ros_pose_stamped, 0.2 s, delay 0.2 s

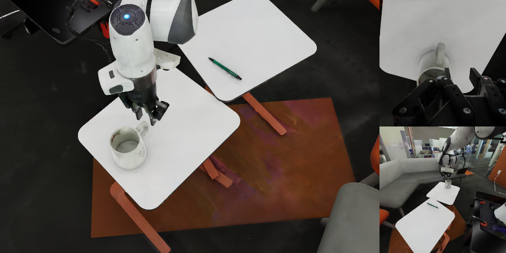R 584 -324 168, 7 -7 -100, 96 29 5, 39. Camera 1002 -605 1076, -31 33 -89, 74 67 0
pose: {position: {x: 0.5845, y: -0.3243, z: 0.1683}, orientation: {x: 0.595, y: 0.802, z: -0.006, w: 0.048}}
gripper: {position: 0.0386}

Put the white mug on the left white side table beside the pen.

pose: {position: {x: 0.5988, y: -0.3652, z: 0.1584}, orientation: {x: 0.653, y: 0.757, z: 0.013, w: 0.026}}
gripper: {position: 0.0377}
